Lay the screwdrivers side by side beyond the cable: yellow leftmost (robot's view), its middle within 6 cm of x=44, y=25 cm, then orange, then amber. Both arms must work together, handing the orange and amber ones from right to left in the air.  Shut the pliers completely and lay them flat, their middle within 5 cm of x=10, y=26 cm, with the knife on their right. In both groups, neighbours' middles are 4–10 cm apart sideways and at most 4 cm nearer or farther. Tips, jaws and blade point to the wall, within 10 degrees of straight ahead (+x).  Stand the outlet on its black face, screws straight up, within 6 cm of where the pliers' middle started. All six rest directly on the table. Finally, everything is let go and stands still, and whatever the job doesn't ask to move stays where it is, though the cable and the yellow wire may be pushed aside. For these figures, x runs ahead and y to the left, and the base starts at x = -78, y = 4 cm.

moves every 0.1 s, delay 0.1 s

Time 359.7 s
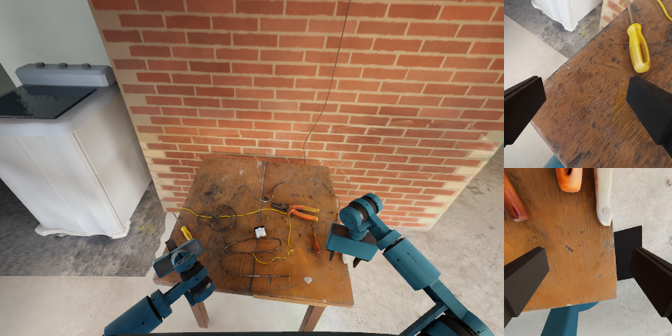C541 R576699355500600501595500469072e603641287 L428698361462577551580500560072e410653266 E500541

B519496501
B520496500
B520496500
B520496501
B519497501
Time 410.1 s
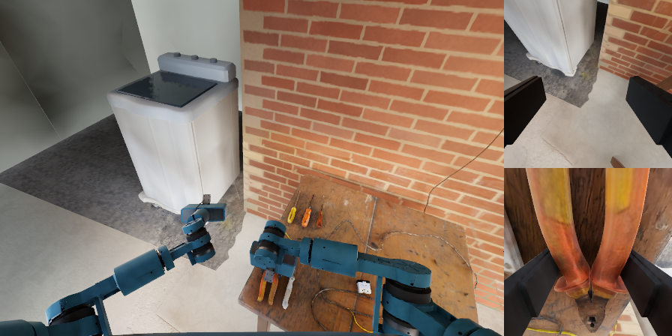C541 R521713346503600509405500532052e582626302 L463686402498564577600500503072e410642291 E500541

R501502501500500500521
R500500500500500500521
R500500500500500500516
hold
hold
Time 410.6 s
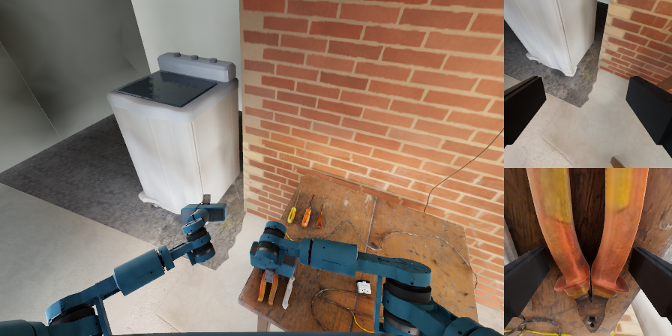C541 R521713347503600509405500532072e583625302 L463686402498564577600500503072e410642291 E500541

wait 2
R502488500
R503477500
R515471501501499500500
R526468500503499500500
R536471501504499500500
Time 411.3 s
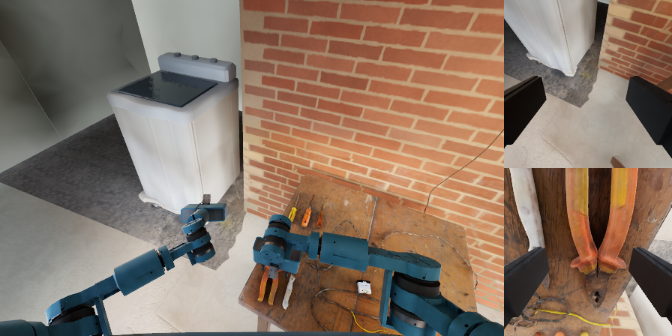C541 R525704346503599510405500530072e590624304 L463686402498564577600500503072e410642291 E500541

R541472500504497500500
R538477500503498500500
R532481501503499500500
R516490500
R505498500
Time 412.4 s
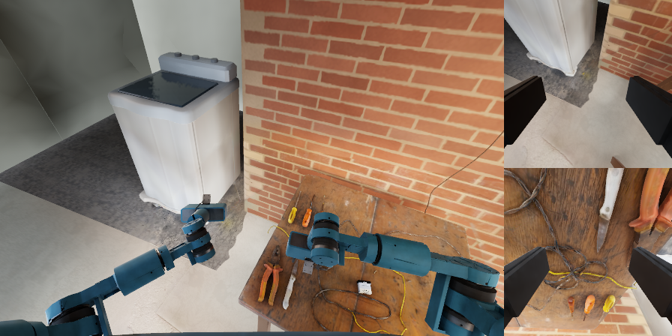C541 R551694346501598521403496526072e618627299 L463686402498564577600500503072e410642291 E500541

R583525480509496497500e571522436
R587516475511495495500e572512429
R581506473510494494500e565501432
R565498476508495494500e550494444
R541497484505497496500e530493466
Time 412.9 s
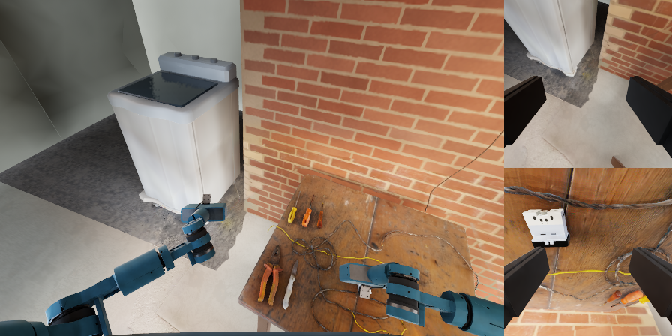C541 R591701337504592540401498515072e651634269 L463686402498564577600500503072e410642291 E500541

R515499492e512497486
R503500498
hold
hold
hold
R499503500500501500492
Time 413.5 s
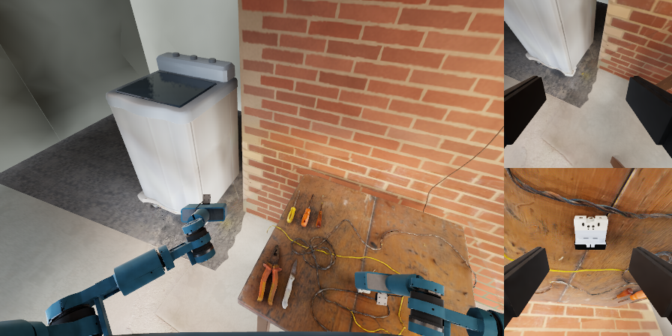C541 R598700334506590543401500513072e658633261 L463686402498564577600500503072e410642291 E500541

R499506500500501500492
R499508500500502500483
R500510500500502500486
R499511500500501500490
R500512500500501500494
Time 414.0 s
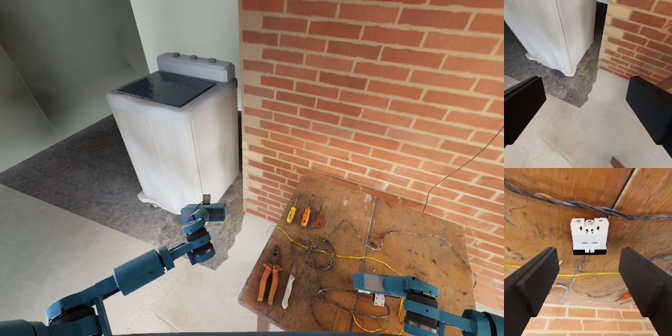C541 R598704334507590543401500516052e656634260 L463686402498564577600500503072e410642291 E500541

R500512500
R500512499e494506494
R500511499e494506495
R500510499
R500507500
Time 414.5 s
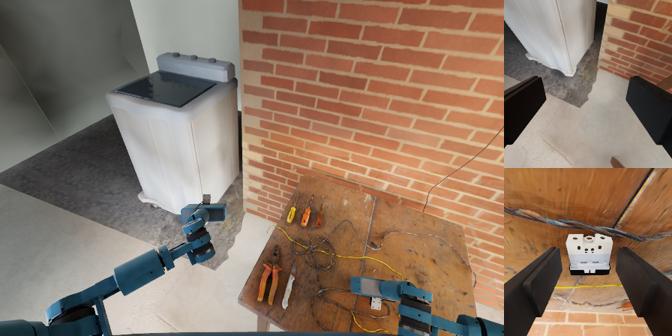C541 R598710334507590543401500516048e655636258 L463686402498564577600500503072e410642291 E500541

R500505500
R500502500499500500460
R500500500499501500460
R500500500500500500464
R499500500500500500464
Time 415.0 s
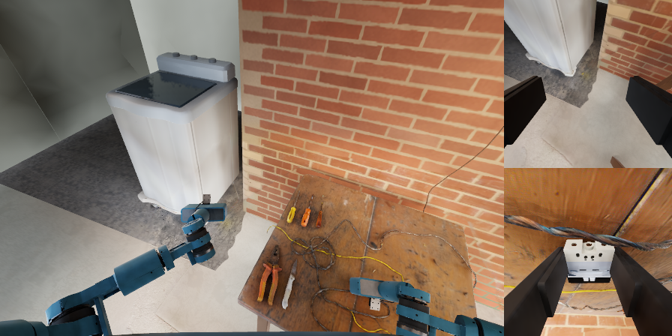C541 R598712334507590542401500516036e654637258 L463686402498564577600500503072e410642291 E500541

R500500500500500500464
R501489500
R502479500500500499490
R505476503502496495490
R509476505502493492490
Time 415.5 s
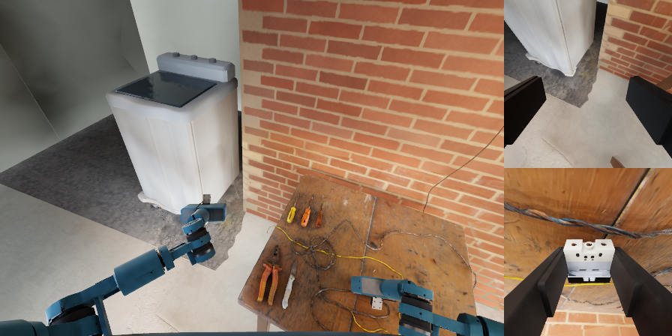C541 R598707334508590542401502515036e655636259 L463686402498564577600500503072e410642291 E500541

R514481507502491490490
R516485509503489489490
R515488507502491490490e505496500
R513491505501493492490e502499499
R506495503501496496490
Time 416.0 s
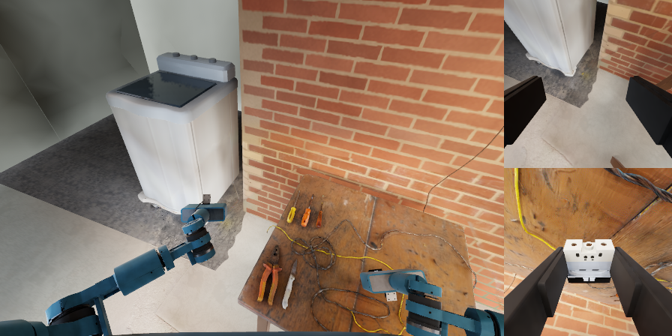C541 R606698337517586548402520499036e658632262 L463686402498564577600500503072e410642291 E500541

hold
hold
hold
R502500501500499498490e500499501
R507502504501495494490e501498502
R513504508502489488490e503495504
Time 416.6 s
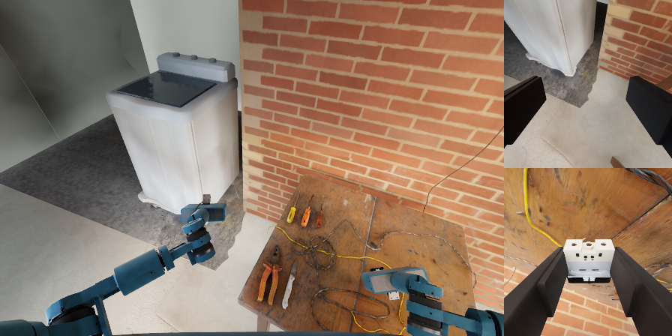C541 R608697338519585549403524495036e658632262 L463686402498564577600500503072e410642291 E500541

R520503511502485481490e504493507
R525503514503481476490e505491509
R529502518503477472490e507489510
R531502517501475467490e507488510
R533499519501472462490e507487511
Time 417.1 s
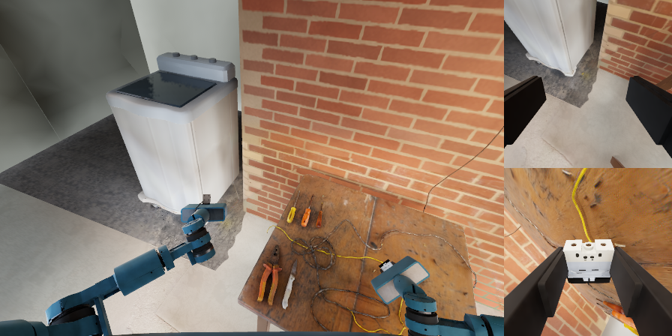C541 R620699345533571562430563466036e661627266 L463686402498564577600500503072e410642291 E500541

R531497519500470460490e508486510
R529496516499470458490e509486509
R527496513499469456490e509485509
R523498508497470456490e509486507
R522499505497470455490e509486506
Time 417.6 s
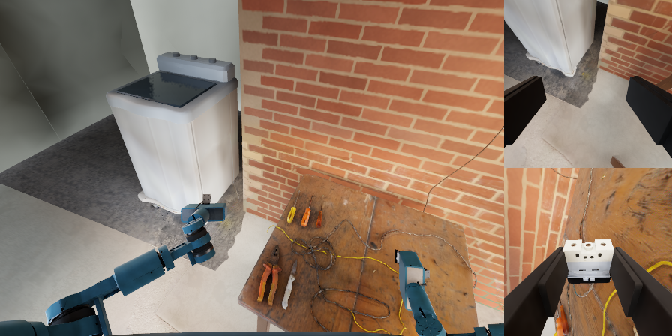C541 R635697354536542584522583449036e665620271 L463686402498564577600500503072e410642291 E500541

R519501501497471456490e509486505
R517504496496473458490e509488504
R514507492496475462490e508489503
R513508489496478466490e507490502
R512509488497481471490e507492501
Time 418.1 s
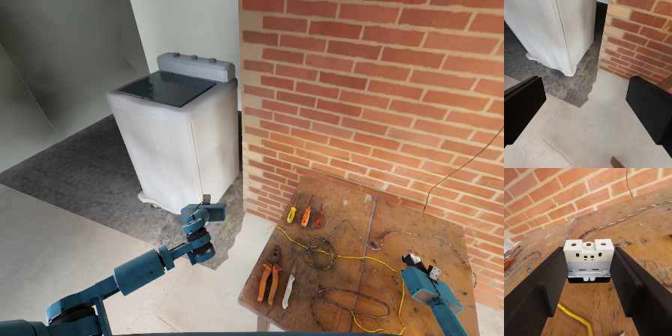C541 R643700352514527595592532477036e670614273 L463686402498564577600500503072e410642291 E500541

R510508489498485478490e505494500
R508506491498489484490e504495500
R504503494499494491490e503497500
R502501498500498496490e501499500
hold
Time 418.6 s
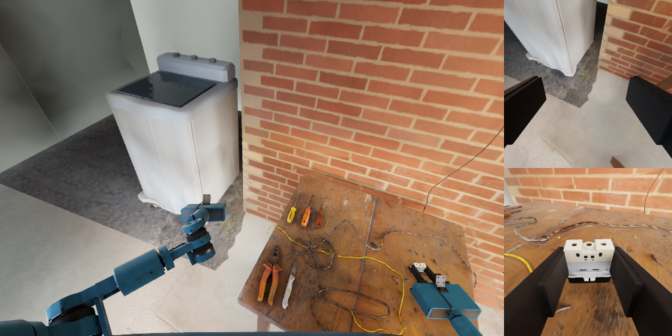C541 R647703347503528596600501497036e672611274 L463686402498564577600500503072e410642291 E500541

hold
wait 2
R500503500
R500506500
R500508501
R500510501
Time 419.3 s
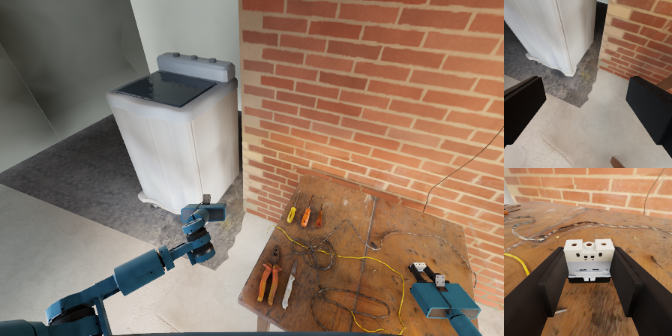C541 R648704348503527596600500497036e671612274 L463686402498564577600500503072e410642291 E500541

R499509501
R499508500
R500505500
R499504500
R499502500500500501527
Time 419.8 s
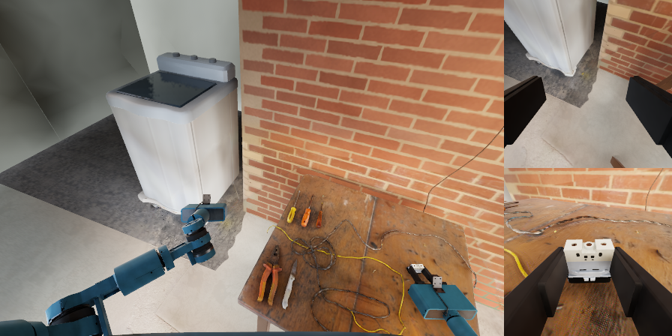C541 R648707349503527596600499497036e668615275 L463686402498564577600500503072e410642291 E500541

R500500499499500501527
R500500499499500500521
R500500500500500500505
hold
hold
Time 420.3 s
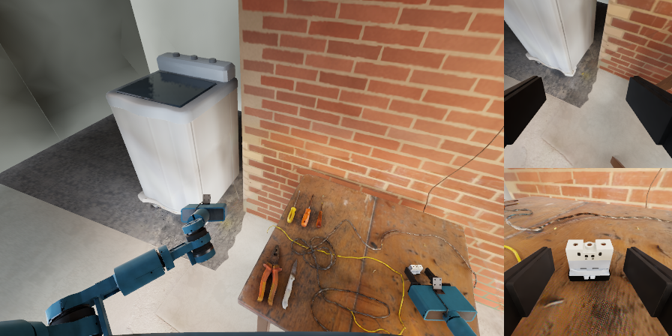C541 R648708348503528596600500497062e669614274 L463686402498564577600500503072e410642291 E500541

hold
R500490500
R500480499
R502471493501500500505
R501466487501500500505
R502470485500501500507
R502475484500501500505
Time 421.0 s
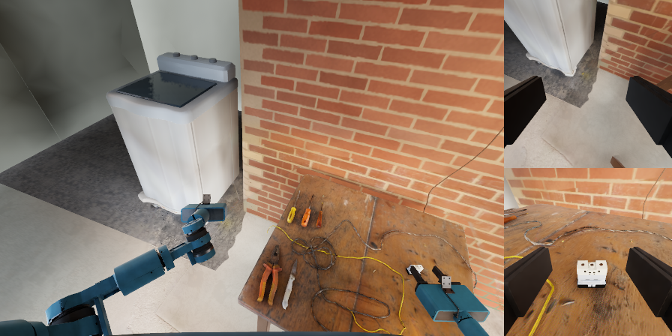C541 R647696343502529596600500498068e676607271 L463686402498564577600500503072e410642291 E500541

R501487491
R502497498
hold
hold
hold
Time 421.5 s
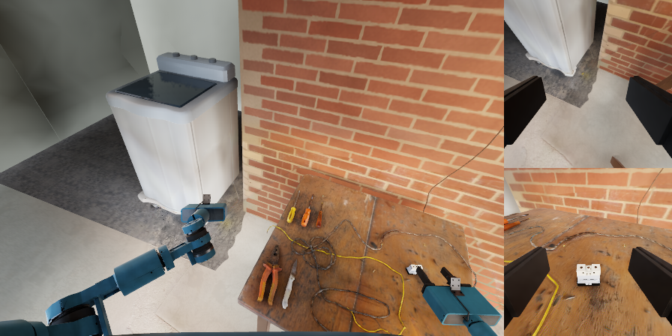C541 R648692340503528596600500497071e680603267 L463686402498564577600500503072e410642291 E500541

hold
hold
hold
hold
hold
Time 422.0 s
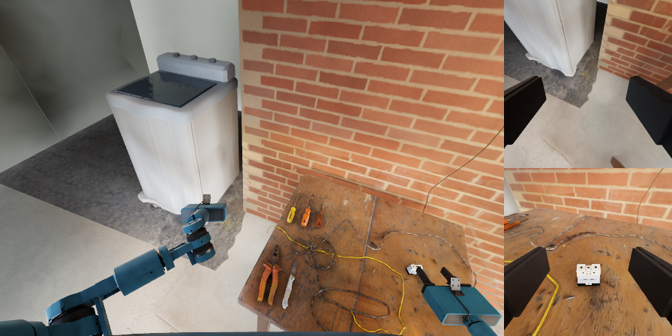C541 R648692340503528596600500497071e680603267 L463686402498564577600500503072e410642291 E500541

hold
hold
hold
hold
hold
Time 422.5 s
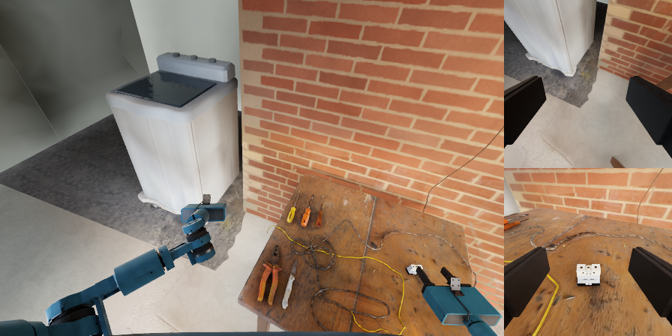C541 R648692340503528596600500497071e680603267 L463686402498564577600500503072e410642291 E500541

done
